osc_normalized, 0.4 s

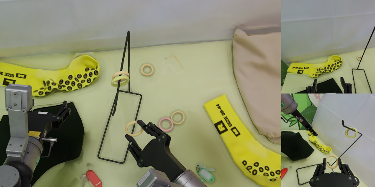R 375 14 194, 80 57 -19, 59 -68 44, 34. L 464 218 164, 80 -12 -59, -16 -99 -1, 70. Camera 172 21 983, 35 -3 -94, -8 -100 0

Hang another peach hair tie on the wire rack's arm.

[-0.106, 0.139, 0.371, 0.143, -0.417, -0.128, 0.35, 0.000, 0.000, 0.000, 0.000, 0.000, 0.000, -1.00]
